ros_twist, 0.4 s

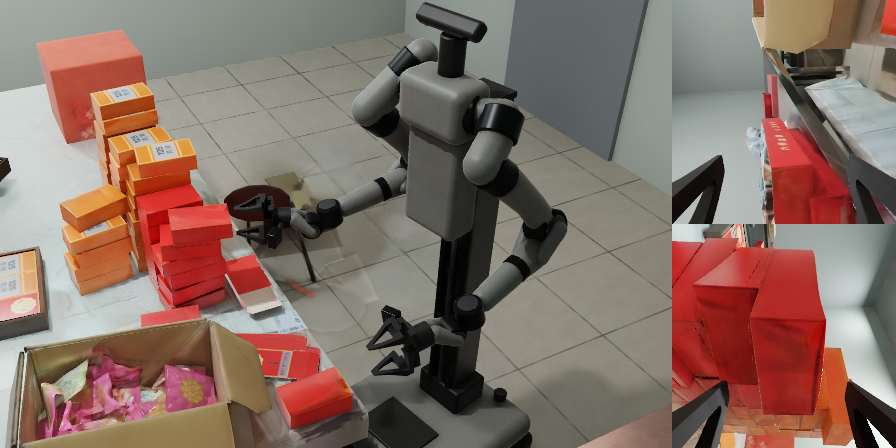R 389 -364 244, 82 -58 -1, 1 -1 100, 74. L 438 212 208, 95 -25 -17, -17 4 -99, 78. Base. Camera 1267 1068 1369, -53 -63 -56, -76 64 0

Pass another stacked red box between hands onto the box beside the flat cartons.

right_twist: {linear: {x: 0.071, y: -0.049, z: 0.004}, angular: {x: -0.01, y: -0.03, z: 0.18}}
right_gripper: {position: 0.063}
left_twist: {linear: {x: 0.000, y: -0.001, z: -0.001}, angular: {x: 0.01, y: 0.00, z: -0.01}}
left_gripper: {position: 0.078}
cmd_vel: {linear: {x: 0.000, y: 0.000}, angular: {z: 0.000}}
